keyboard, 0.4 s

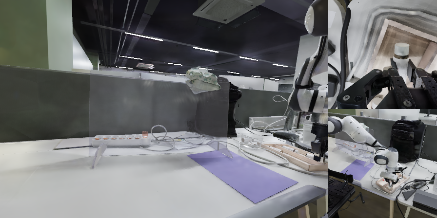R 756 260 617, 0 100 -1, -91 0 -41, 22. Camera 290, 1 10 99, 100 -5 0

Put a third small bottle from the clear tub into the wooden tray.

> f2 x22
